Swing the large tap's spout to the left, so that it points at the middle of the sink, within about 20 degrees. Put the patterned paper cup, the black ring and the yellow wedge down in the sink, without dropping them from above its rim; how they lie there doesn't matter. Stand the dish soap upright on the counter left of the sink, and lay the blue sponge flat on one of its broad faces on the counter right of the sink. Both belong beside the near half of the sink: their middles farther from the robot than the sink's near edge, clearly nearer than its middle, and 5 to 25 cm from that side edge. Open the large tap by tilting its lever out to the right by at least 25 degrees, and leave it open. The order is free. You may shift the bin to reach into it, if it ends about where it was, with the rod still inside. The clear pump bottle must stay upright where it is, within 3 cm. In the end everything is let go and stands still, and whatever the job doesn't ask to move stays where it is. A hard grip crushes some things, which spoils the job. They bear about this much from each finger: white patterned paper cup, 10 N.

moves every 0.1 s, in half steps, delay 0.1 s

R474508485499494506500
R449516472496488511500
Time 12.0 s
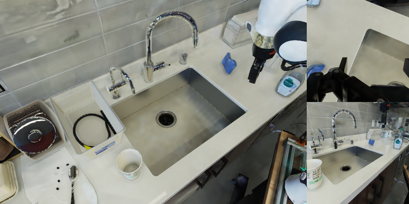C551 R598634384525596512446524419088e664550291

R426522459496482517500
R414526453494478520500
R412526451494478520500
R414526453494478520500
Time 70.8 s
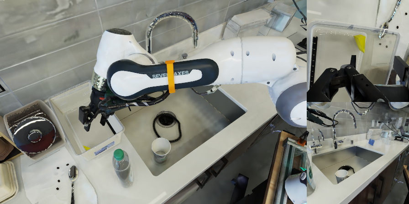C551 R446656337468589468437455437063e584592327

R472526494
R474526493497502497500
R480524494497502495500
R485520495497502495500
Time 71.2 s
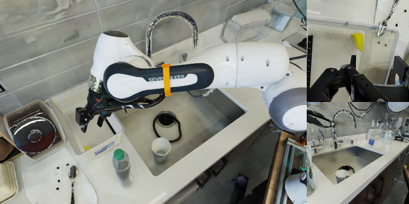C551 R444657337468589468437455437063e582595327

R489518496
R491516498
R493516497
R493516497
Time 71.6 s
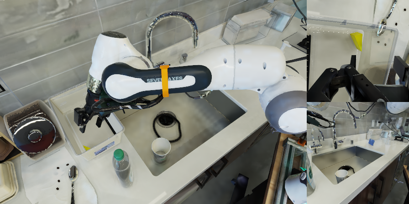C551 R443658337468589468436455438063e581597327

R491512498
R488500503
R489488506
R493480508
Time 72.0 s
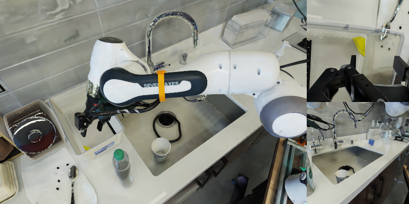C551 R443662335471590467435456438063e579601326

R497482507
R501488504
hold
R504502499
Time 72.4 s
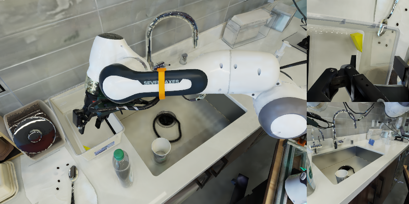C551 R442659336469589467435455438063e579601326

R504504499
R504504499
R504504499
R504504499
R504504499
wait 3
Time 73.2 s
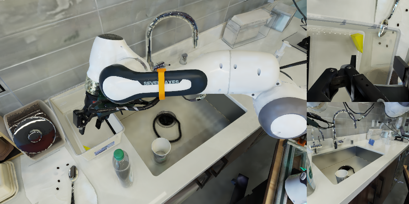C551 R442660336470589467435455438063e579601326

hold
R500496500
R500496500
R500496500
R500496500
R498524490502500500500
R494554481503498497500
R490578472505498497500
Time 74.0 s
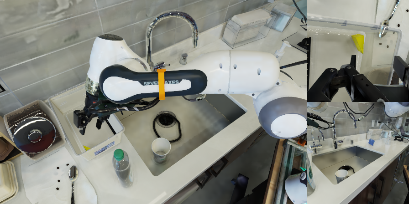C551 R442661336470590467435456438063e579602326

R484594473508498498500
R480604476508500498500
R479606480506500501500
R481600488
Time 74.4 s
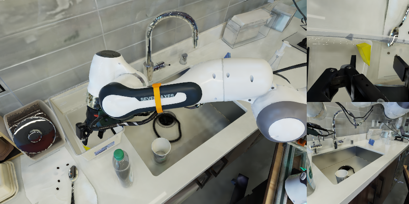C551 R442673332473591469435459436063e577604325

R480592494
R484574499
R484560501
R484542501
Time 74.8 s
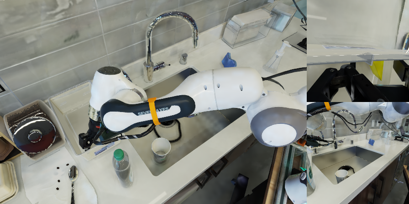C551 R442686330474591469434460437063e576608324

R484528499
R484518499
R484512499505498503500
R484510501505498503460
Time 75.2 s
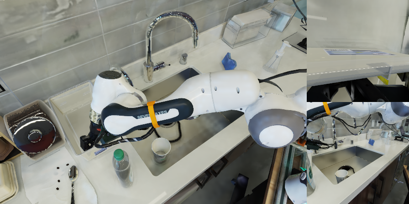C551 R442689330474592469433460437063e575610325

R484510501503498503460
R484510501503498503460
R484510501503498503460
R484508501503498503461
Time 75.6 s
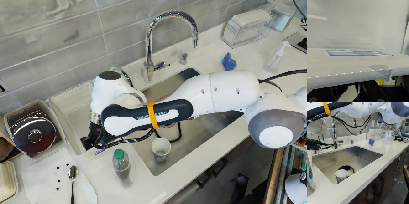C551 R442690330474592470433460437035e575610324

R484506501501498504470
R490508502501498504471
R495508503500498502472
R501464506500500500472
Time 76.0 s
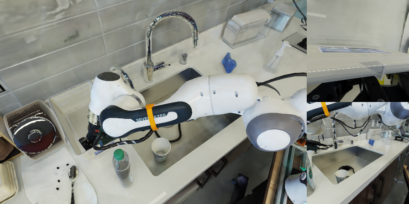C551 R440690330472592471435460436029e574612323

R506420507
R510394506
R515378503
R518402498
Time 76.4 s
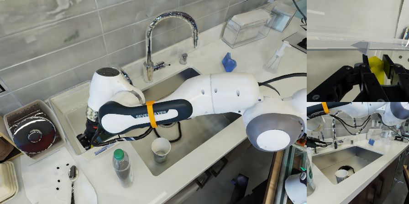C551 R438684331470591471436459436029e574612323

R522434495
R522464495499502494490
R520480496496502493490
R522482495496502493490
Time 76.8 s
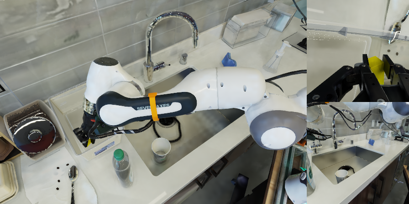C551 R438676332470591471437459435029e575609323

R520482496497502495490
R516480497497504495490
R514480497
R514486497
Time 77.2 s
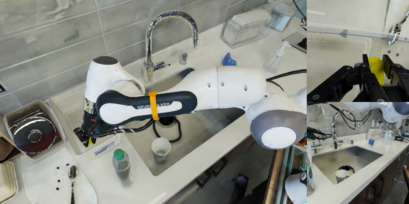C551 R439675332472591471435459435029e575608323

R509494496
R505502497
R503504495
R499504496
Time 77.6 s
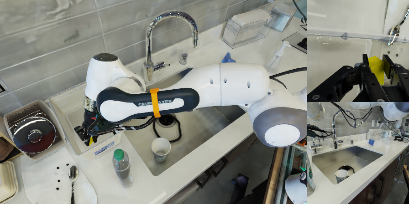C551 R441673331473592471434460436029e576606323

R498502498
R496498499
R494498499
R494498501
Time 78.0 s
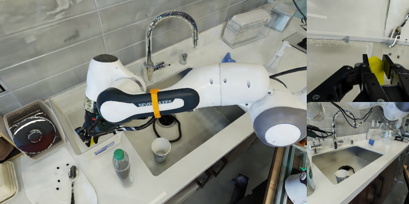C551 R441674331474592470434460436029e576606324

R494498501
R494498501
R494500501
R518468519500502502490
R544436535500506502490
R568406551500508502490
R588388559500510500490
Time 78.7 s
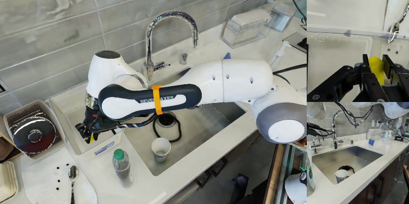C551 R442669334471591471434459437028e579601325

R603390562500510498490
R613402560501510496490
R611440552501508496490
R608470544499508496490
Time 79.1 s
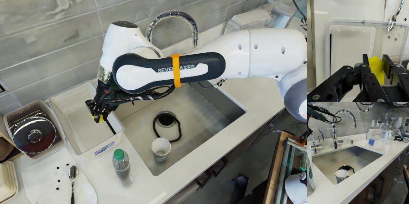C551 R453652345469591473430459442028e589584328

R602508537
R595534535500504500490
R591546534
R584556529502502502490
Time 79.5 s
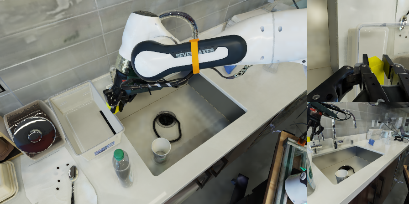C551 R467651353469592474426460446028e599574329

R579560526
R574560523502500502490
R568564520
R563566519501500504490
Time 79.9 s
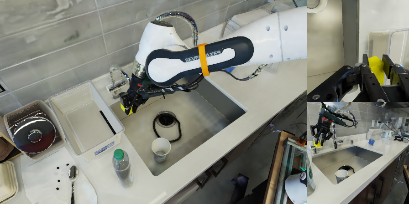C551 R478661358469592476424461448028e605569329

R558566520
R556570521
R551570520501500504490
R547570519
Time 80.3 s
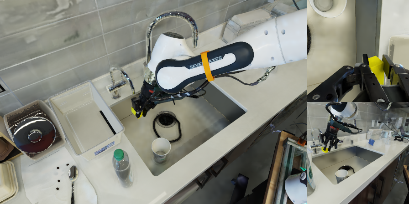C551 R487673362469592476423461450028e607568330

R541572518501500504490
R535576519501500506490
R529578518501500506490
R516586519501502506490
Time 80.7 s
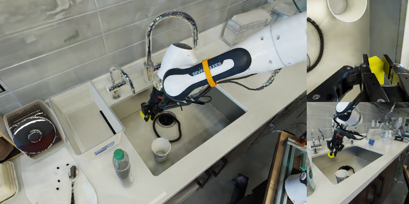C551 R495684365468592477421461452028e608568332

R504592518501502504490
R493594516501504504490
R478598513501504504490
R468600511501504506490
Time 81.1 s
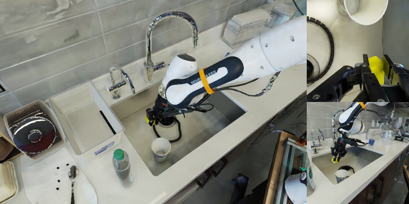C551 R499697367468592479419462455028e606572336

R457598509501506506490
R452600506499506506490
R448598507499506506490
R449594511499506506490
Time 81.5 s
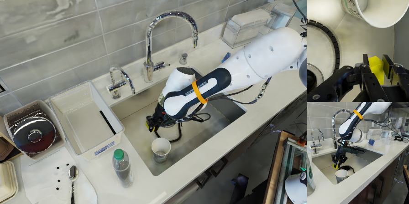C551 R499711367467592480417462459028e601579340

R453574512501504506490
R458564513
R462554512
R464548512501500504490
